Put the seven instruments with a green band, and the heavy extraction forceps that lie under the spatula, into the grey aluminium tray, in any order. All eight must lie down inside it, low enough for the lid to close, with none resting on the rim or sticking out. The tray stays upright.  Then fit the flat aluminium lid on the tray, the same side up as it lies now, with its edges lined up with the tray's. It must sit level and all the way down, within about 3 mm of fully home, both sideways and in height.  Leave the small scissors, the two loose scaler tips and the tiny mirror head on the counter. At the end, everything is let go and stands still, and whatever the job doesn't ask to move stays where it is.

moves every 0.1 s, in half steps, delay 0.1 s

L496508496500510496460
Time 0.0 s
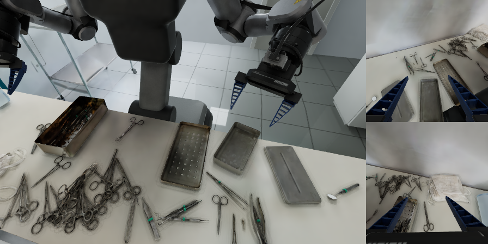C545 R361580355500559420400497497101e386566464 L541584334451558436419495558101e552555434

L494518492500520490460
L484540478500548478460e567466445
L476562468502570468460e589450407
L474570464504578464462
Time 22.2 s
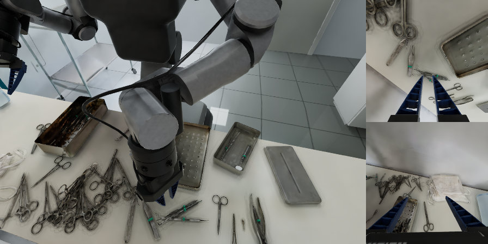C545 R361580355500559420400497497101e386566464 L485627296505599490576502565023e528537345

L450496467506530498500
L482500486502512498500
L490500496
hold
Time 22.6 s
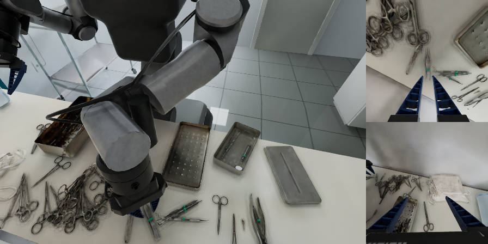C545 R361580355500559420400497497101e386566464 L476626290505600493588499548023e513536342

hold
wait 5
L500514500500506500500
L500528500500512500500
L504544502500510500500
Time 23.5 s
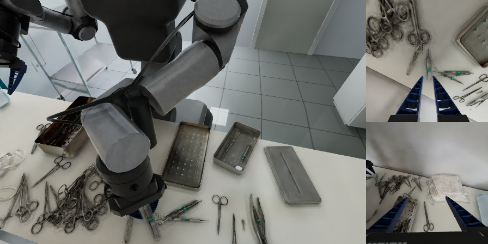C545 R361580355500559420400497497101e386566464 L475628290504600492589500545023e512536342

L506554502500508500500
L506540504
L504522504
L502510500502500500476
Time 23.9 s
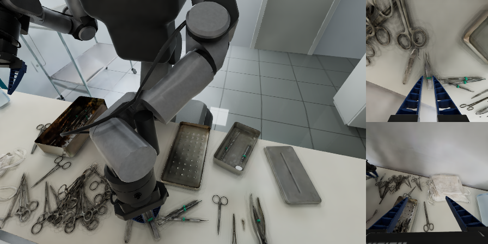C545 R361580355500559420400497497101e386566464 L476636289503600492591500541023e509540344

L502506502502500500476
L500502502500500500487
L500502502500500500487
L502502502500500500487
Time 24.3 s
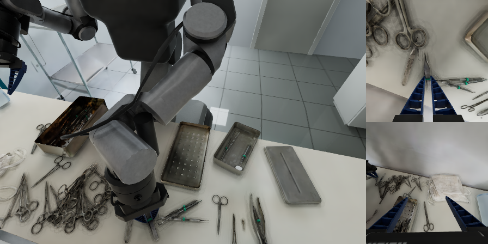C545 R361580355500559420400497497101e386566464 L476637290503600492592500540013e508540344

hold
hold
hold
hold
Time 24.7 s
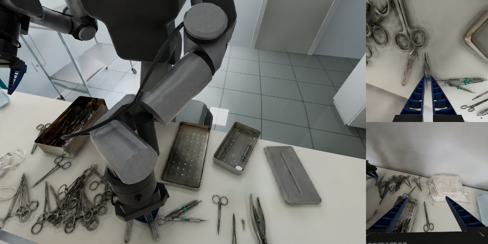C545 R361580355500559420400497497101e386566464 L476637290503600492592500540013e509540344

L500486502
L500472502
L500444498
L496420496
L510438508498486502490
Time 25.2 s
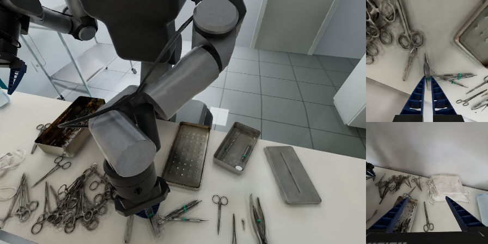C545 R361580355500559420400497497101e386566464 L477629291504600493591499541013e514538343

L526468524498472502490
L563492557502446500490
L583498577500426500490e596486519
L595502587500420498490e602480527
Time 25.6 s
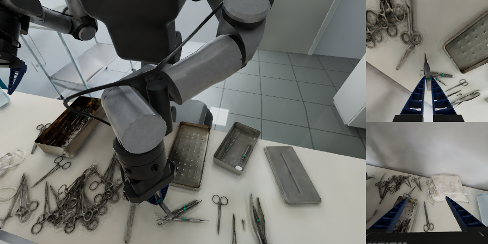C545 R361580355500559420400497497101e386566464 L485623299505600494573501568013e527534344

L597502589502420498490
L597504591502420500490
L597502591500418500490
L597502591500418500490
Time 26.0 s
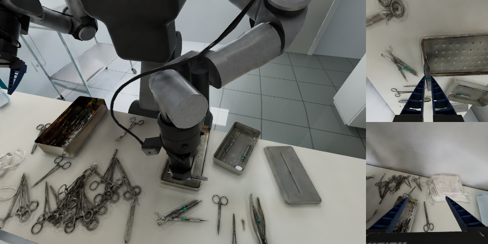C545 R361580355500559420400497497101e386566464 L508624320509600499510500600013e549529353

L595502589502418500490e583456557
L595502589502418500490e575448561
L597500589500418500490
L597502591502418500490
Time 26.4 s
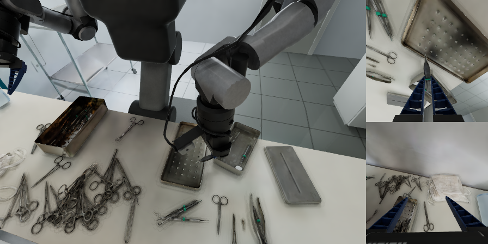C545 R361580355500559420400497497101e386566464 L527624338507600504449500586013e565520365

L595502589502420500490
L567500563502444498490
L543498541502470498490
L512498514500486502490
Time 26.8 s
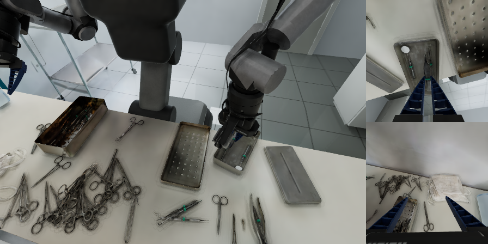C545 R361580355500559420400497497101e386566464 L541624350505600507419500558013e573510375

L504500506
L498500498
hold
hold
L498500496
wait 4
L500510498
L500522500
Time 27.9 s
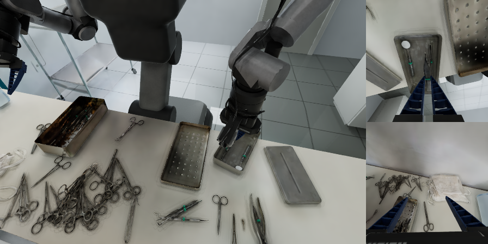C545 R361580355500559420400497497101e386566464 L542625351504600508416499555013e573510376

L500536502
L500546504
L500534506
L502518506
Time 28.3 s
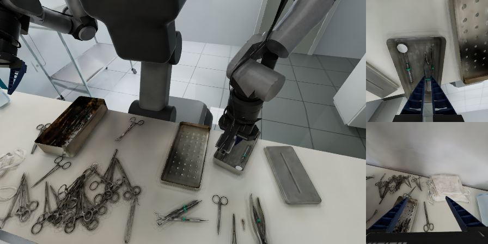C545 R361580355500559420400497497101e386566464 L542632351504600507417500555013e573515375

L502508502500502498514
L502504504500502498505
hold
hold
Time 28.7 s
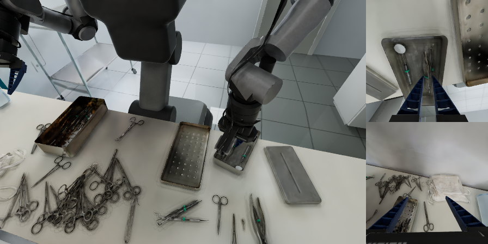C545 R361580355500559420400497497101e386566464 L542633351505600507417500556019e572517375

hold
hold
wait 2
L502484500
L500470500
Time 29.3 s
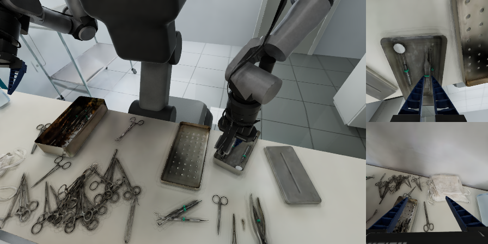C545 R361580355500559420400497497101e386566464 L542632352505600507417500556018e573515375

L500456492498498502500
L500448484498496502500
L507468440492484506491
L509492402486472512491
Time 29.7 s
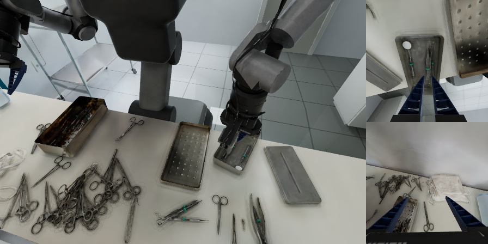C545 R361580355500559420400497497101e386566464 L543624347502600506414499551013e573510375

L514502374480464514500
L514502362480460516500
L516502356480458518500
L514502354478458518500e482564482
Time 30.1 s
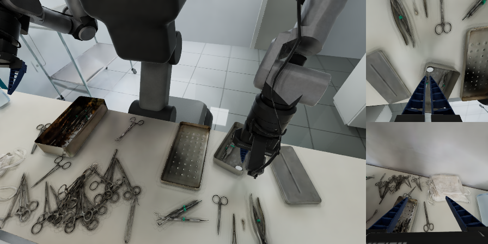C545 R361580355500559420400497497101e386566464 L546625324492600494404494529009e571514373

L512500360480458516500e474570478
L512502366482458518500
L507500402486472514500
L501498440490484508500
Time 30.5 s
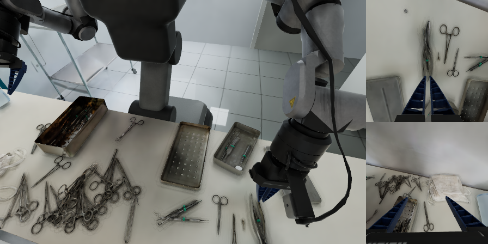C545 R361580355500559420400497497101e386566464 L549626296485596477401485502009e566526368

L500498472496492504500
L498498490
L498498496
hold
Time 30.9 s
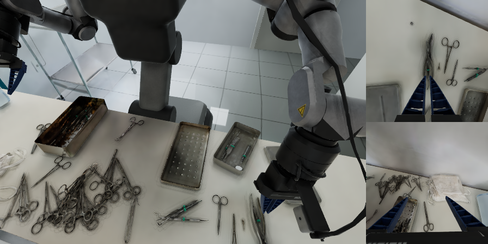C545 R361580355500559420400497497101e386566464 L549625291484595474402483497009e564529366

L496498498
L496498498
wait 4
L498506498
L498512498
L498520496500498500500
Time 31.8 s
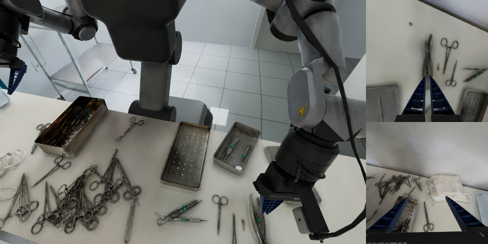C545 R361580355500559420400497497101e386566464 L549626291484595474402482497009e563529366

L498526492
L498528492
L498528492
L500526494
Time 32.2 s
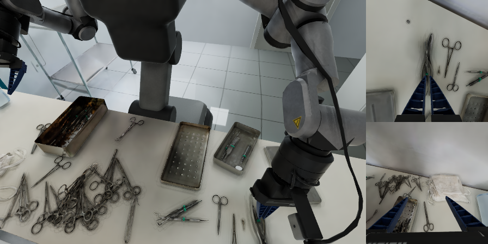C545 R361580355500559420400497497101e386566464 L548631289483595473402482496009e560533364

L498524494
L500516496
L502510498
L504504500500498498491
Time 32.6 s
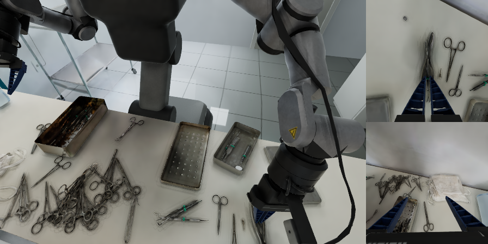C545 R361580355500559420400497497101e386566464 L547635288483595474402482496008e557536362

L502502500500498498491
L502502500500500498495
L504502500500500498495
L504502500500500500495
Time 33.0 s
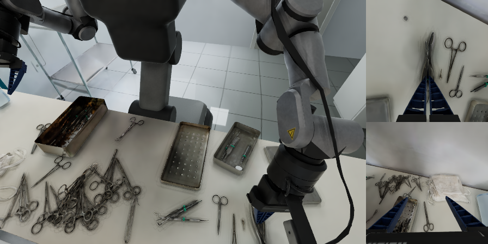C545 R361580355500559420400497497101e386566464 L547635288484595473402482495005e557536362

hold
hold
hold
hold
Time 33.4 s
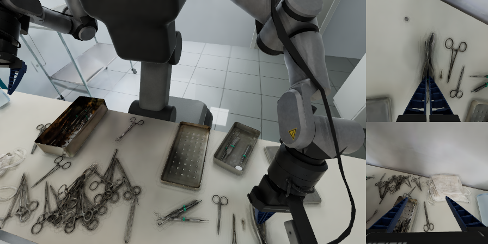C545 R361580355500559420400497497101e386566464 L547635288484595473402482495005e558535362

L502488502
L504474502
L512448500
L514430500
L508446522498508500495
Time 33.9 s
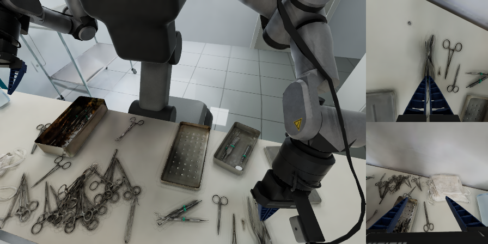C545 R361580355500559420400497497101e386566464 L548628288484595474402482495005e561532364

L499474546498514498495
L491496594502524498495
L486500622500532498495
L488504642502536496495
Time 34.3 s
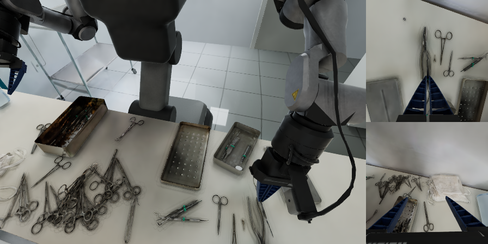C545 R361580355500559420400497497101e386566464 L547623301482595474402483509005e569522372

L484504644502538496495
L484504644502536498495e523432550
L486504644502536496495e515432538
L486504642502536496495
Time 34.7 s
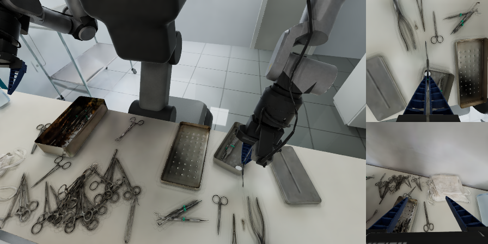C545 R361580355500559420400497497101e386566464 L543623333477595480409486538005e576506383

L484502640502536498495
L491504602502524498495
L495502564502514498495
L496500526500508500495
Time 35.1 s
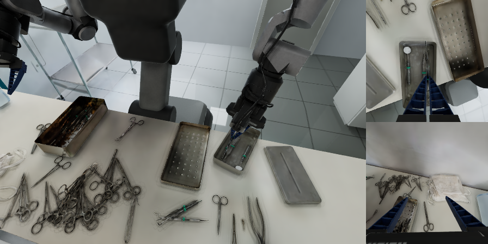C545 R361580355500559420400497497101e386566464 L540624353475596484417487554005e576497385

L500500512
hold
hold
hold
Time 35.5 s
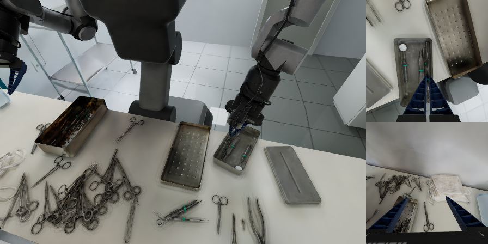C545 R361580355500559420400497497101e386566464 L540624355475596485418487555005e576497385

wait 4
L500510500
L500520500
L498532498
L498538498
L496528498
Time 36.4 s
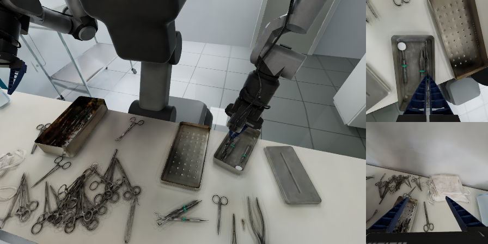C545 R361580355500559420400497497101e386566464 L541629355475596485417487555005e577501387

L498514498
L498504498500500500514
L498502500500500500505
hold
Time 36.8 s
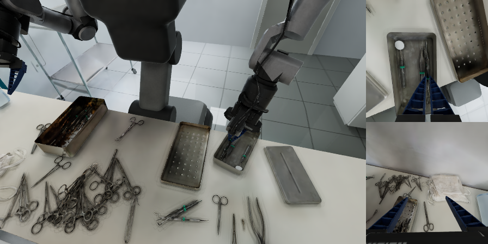C545 R361580355500559420400497497101e386566464 L541632355475596485417487555010e578506388

hold
hold
hold
L498486500
L498474500
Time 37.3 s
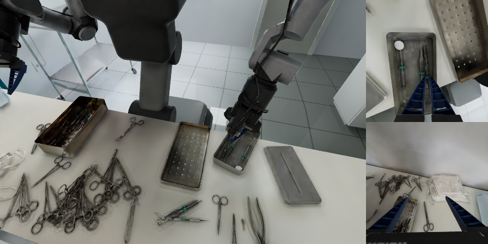C545 R361580355500559420400497497101e386566464 L540631355475596485418487555010e578505388

L502462496
L502456490502498498500
L505474450500488496538
L507494416498480496538
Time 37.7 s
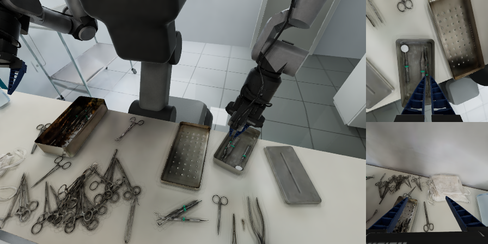C545 R361580355500559420400497497101e386566464 L541624351477596485415488551023e576500385

L506500382496476496524
L506502368496474494506
L504500360494472494500
L504500362494472494500
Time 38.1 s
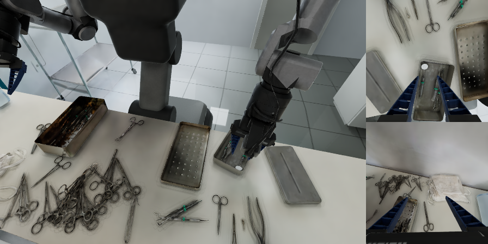C545 R361580355500559420400497497101e386566464 L544625330484597481407492537047e576511383

L504500362496472494500e465594456
L504502364496474496500e451588443
L502500366494474496500
L506500368496474494500
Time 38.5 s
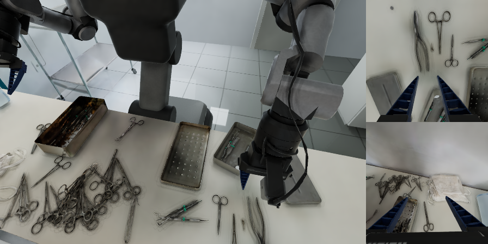C545 R361580355500559420400497497101e386566464 L546626302493597476401497517047e568528373

L499500408498480498500
L495498442498490498500
L502500478
L500498494
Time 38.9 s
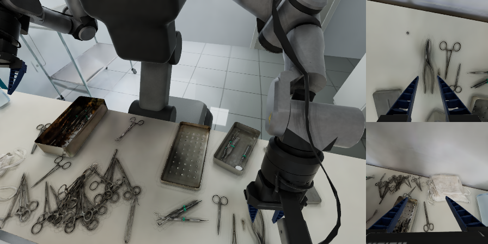C545 R361580355500559420400497497101e386566464 L547626286499597474400500505047e558535362

hold
hold
L502508500500500500493
L502516498500500500493
L498530494500500500495
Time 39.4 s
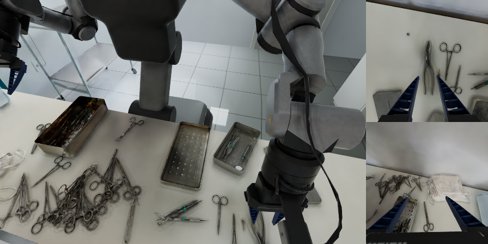C545 R361580355500559420400497497101e386566464 L547628285499597474400500505041e556536361

L496538490
L496538492
L498532492
L500520494
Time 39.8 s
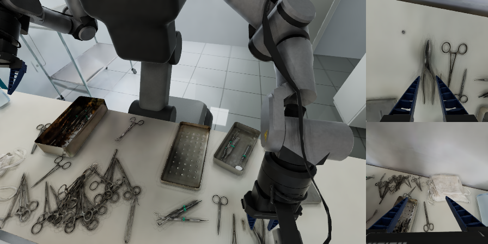C545 R361580355500559420400497497101e386566464 L547635283499597474400500505040e552539359

L498510496
L498504496500500500460
L498502498500500500460
L500500500500500500471
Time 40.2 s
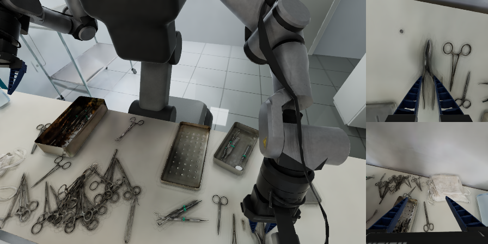C545 R361580355500559420400497497101e386566464 L546636283499597474400500505029e550540358

L500500500500500500471
L500502500500500500471
hold
L498486500
L498474500
L502446498
L504426500
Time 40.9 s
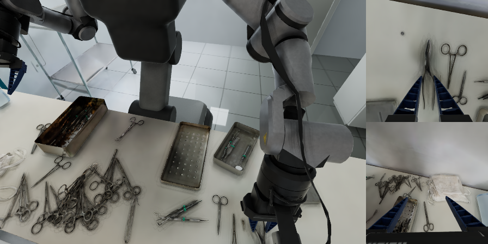C545 R361580355500559420400497497101e386566464 L546631283499597475400500505029e554537360

L504442520498506500490
L503472544498512500490
L507498592502520500490
L508500620500526500490
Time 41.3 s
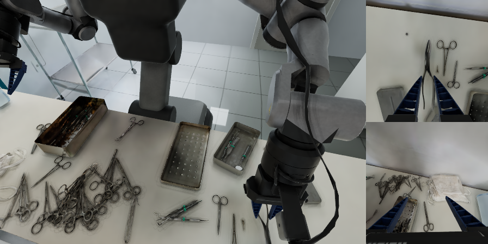C545 R361580355500559420400497497101e386566464 L546623289497596474401500512029e562531366

L512506642502530500490
L510506644502530500490e555440585
L512506642502530498490e541434577
L510504642502532498490
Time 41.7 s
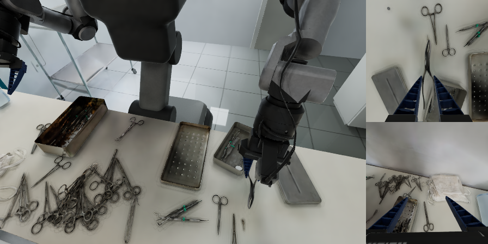C545 R361580355500559420400497497101e386566464 L547623317491596474405500533029e575519382

L510504640504530498490
L510506640504530500490
L509504600502520500490
L509504566504512498490
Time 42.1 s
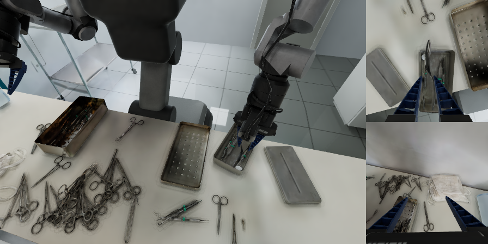C545 R361580355500559420400497497101e386566464 L549624345486596478415500553029e578502389

L500500526502506500490
L500500508e502502508
Le502504510
hold
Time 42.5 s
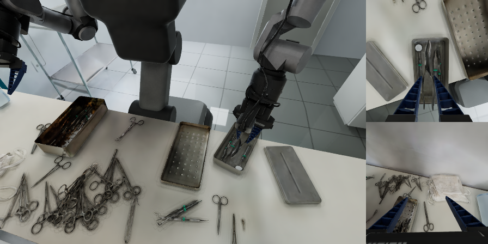C545 R361580355500559420400497497101e386566464 L549624349485597479417499555029e578499390

hold
hold
L500510500
L500520500
L498530498
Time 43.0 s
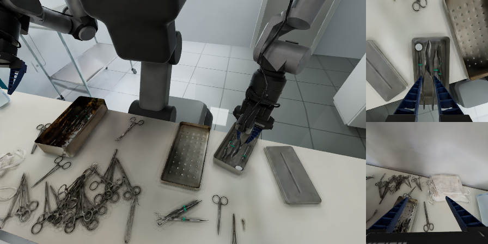C545 R361580355500559420400497497101e386566464 L549626349485597479417499555029e578502392

L498536496
L496526496
L496514496
L498504496498500500514
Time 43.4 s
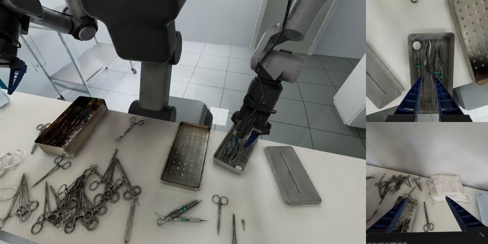C545 R361580355500559420400497497101e386566464 L549632349485597479416499555029e579509395

L500500500498500500506
hold
hold
hold
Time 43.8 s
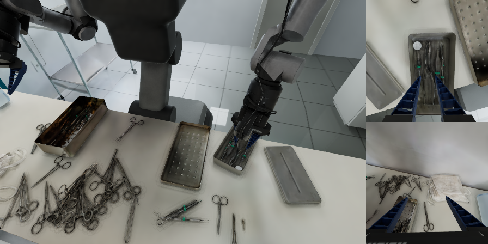C545 R361580355500559420400497497101e386566464 L549632349486597478416500555035e579510395

hold
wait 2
L498488500
L500474500
L498462494
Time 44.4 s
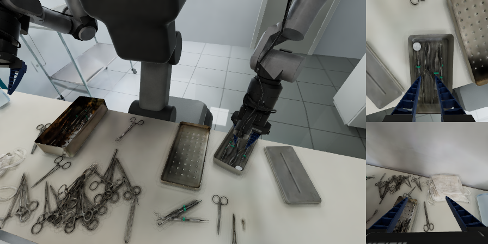C545 R361580355500559420400497497101e386566464 L549630348485596478416500555035e579508394

L494456492502502500500
L467474462504510502476
L445496437506514504476
L417500403504516510487
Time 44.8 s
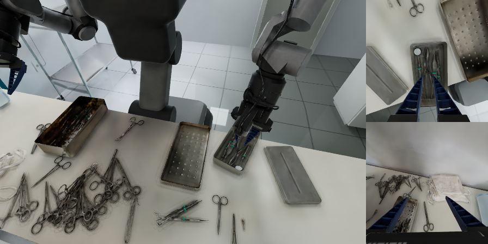C545 R361580355500559420400497497101e386566464 L543624342483597483420497560013e577507388

L409500393506518512500
L402498387506520514500
L404500387506520512500
L402500389506518512500e421594411
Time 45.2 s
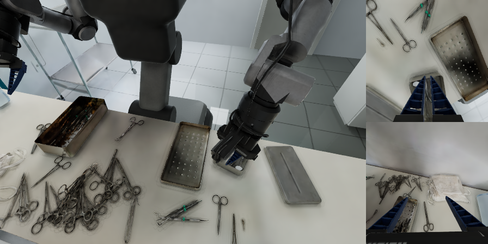C545 R361580355500559420400497497101e386566464 L528625325475596491429488569011e572526379

L403498393508518512500e403576403
L405498395508518512500
L407496395506518510500
L433496427504514506500
